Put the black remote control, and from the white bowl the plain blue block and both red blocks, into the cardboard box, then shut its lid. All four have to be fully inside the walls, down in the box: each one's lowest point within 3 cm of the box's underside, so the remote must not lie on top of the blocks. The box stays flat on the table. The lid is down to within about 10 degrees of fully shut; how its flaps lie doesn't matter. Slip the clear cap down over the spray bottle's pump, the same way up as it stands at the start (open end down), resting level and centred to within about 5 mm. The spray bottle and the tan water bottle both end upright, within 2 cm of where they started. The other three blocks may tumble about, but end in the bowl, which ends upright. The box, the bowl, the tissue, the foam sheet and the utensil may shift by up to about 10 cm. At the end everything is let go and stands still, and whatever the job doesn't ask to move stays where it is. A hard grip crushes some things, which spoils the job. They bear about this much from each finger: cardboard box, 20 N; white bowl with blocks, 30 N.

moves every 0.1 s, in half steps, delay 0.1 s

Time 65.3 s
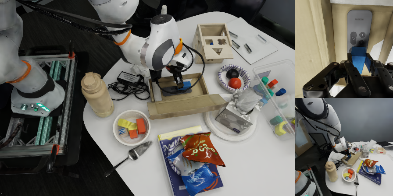C564 R536694362530594488487517598030e446549349

R511522501
R510516499
R510512499
R510508499
R509508498
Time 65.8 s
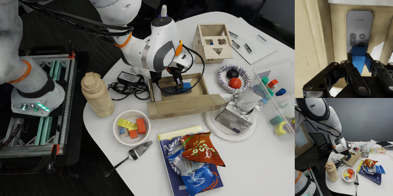C564 R536696363530594488487517598030e447550349

R507508499
R507508499
R504508499
R501506502
R498506501
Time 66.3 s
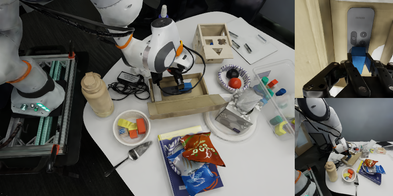C564 R537696362532594488487517598030e448551349

R497506500
R497506500
R497506500
R497506500
R497504500
R497504500
R497504500
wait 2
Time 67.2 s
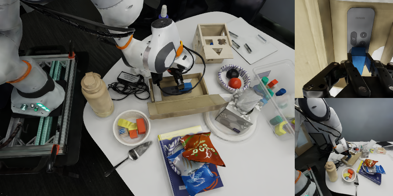C564 R537697362531594488487517598030e448551350

hold
hold
hold
R500498500500500500514
R500498500500500500510
R500498500500500500510
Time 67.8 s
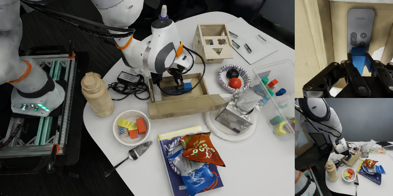C564 R537697362531594488487517598036e449551350

R501496502
R506488500
R507486502
R506488500
R503490500
